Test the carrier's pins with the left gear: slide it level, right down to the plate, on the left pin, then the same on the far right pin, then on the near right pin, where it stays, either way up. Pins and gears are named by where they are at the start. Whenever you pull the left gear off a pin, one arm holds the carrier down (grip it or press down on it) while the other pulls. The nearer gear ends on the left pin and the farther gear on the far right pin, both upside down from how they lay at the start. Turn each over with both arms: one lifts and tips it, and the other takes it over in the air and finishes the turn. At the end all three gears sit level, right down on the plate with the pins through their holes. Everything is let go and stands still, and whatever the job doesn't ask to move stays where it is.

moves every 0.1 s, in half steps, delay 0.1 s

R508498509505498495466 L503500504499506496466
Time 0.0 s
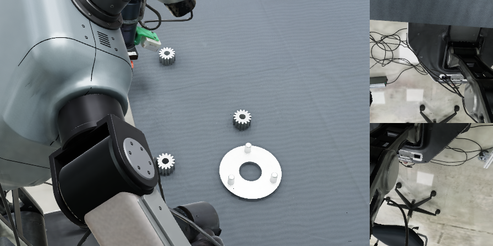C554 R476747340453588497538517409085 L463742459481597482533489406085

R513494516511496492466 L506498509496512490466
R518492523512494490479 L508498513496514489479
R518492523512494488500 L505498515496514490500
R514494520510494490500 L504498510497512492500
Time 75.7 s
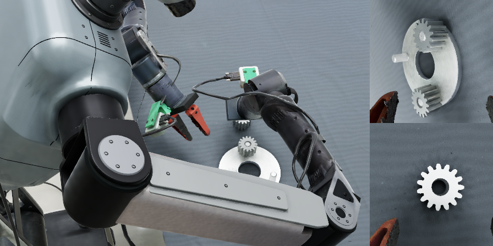C554 R537747431498591542600499508057 L512743413559566453440575529057

R496500511 L495498497501504496500
R496502511 L495498495
R496502511 L495498497502502498500
R495502509
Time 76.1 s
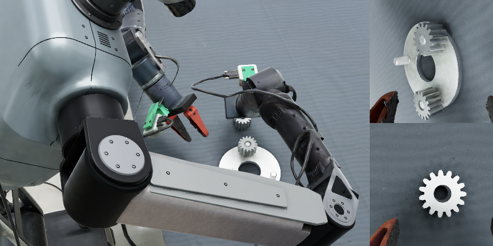C554 R536747432498591542600499508057 L511742413560565453443576532057

R499500506 L496500499
hold
hold
hold
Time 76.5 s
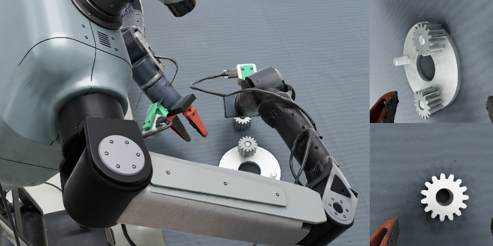C554 R536747433498591542600499508057 L511743413560565453443576532057

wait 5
R501510506
R500522510
R498528512
R494530515500502502500
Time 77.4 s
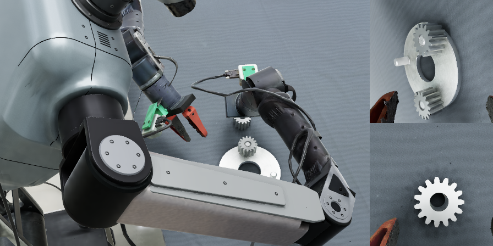C554 R537750434499591542600498507057 L511742413560565453443576532057

R494530515
R494522511
R493522509
R495526509
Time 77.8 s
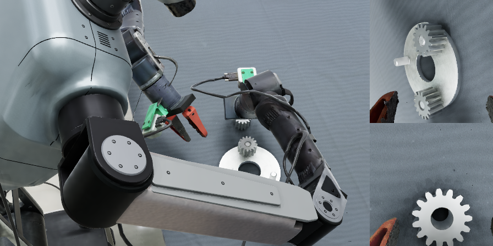C554 R537755437499591542600499505057 L511742413560565453443576532057

R495532509
R493524507
R495516505
R497512505
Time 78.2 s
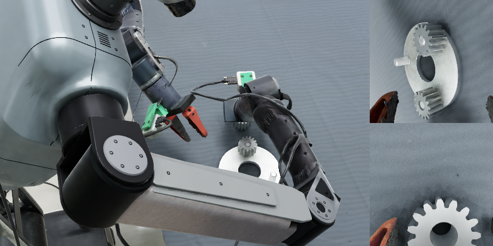C554 R537759438499591542600499505057 L511742413560565453443576532057

R496510503500500500460
R496506501500498500460
R496502501500498500460
R498502500500500500460
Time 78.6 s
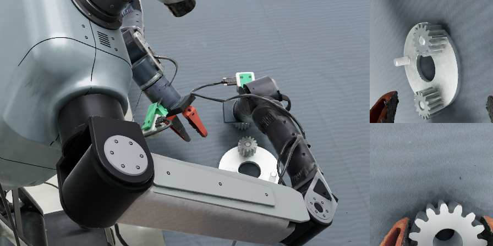C554 R537760438499591542600499506042 L511742413560565453443576532057

R498502500500500500460
R498502500500500500460
R498490500
R500478500
R502468500
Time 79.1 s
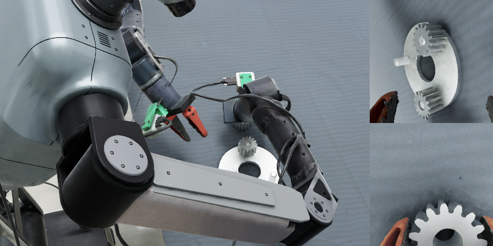C554 R536760438498591541600500505042 L511742413560565453443576532057

R504458501
R510456500
R510458500
R510466500
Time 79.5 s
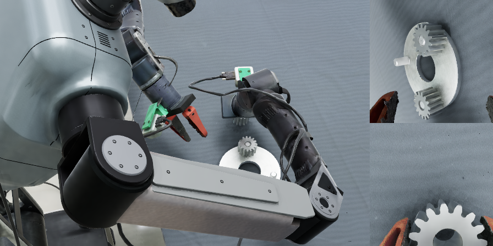C554 R536753438498591541600500506042 L511742413560565453443576532057

R510466498501502504490 L504498501502502498500
R510462496498506511490 L509498505501504496500
R513458496496506513490 L511498506503504493500
R514466500499504508490 L510500510
